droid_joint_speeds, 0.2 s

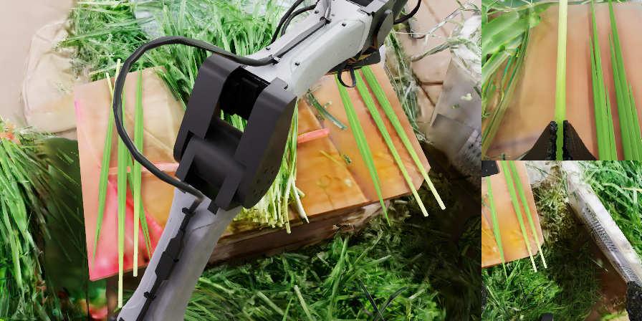R joints -12 76 99 -85 -6 -13, 270 -248 309, 46 2 -89, 3 -100 0, 94. L joints -34 143 124 -51 -22 -43, 504 -51 44, 48 13 -87, 23 -97 -2, 7. Camera -7 16 688, 43 12 -89, 5 -99 -10

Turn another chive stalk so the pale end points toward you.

[0.00, 0.00, 0.00, 0.00, 0.00, 0.00, 0.00, -0.01, -0.01, -0.02, 0.02, -0.02, -0.01, 0.95]
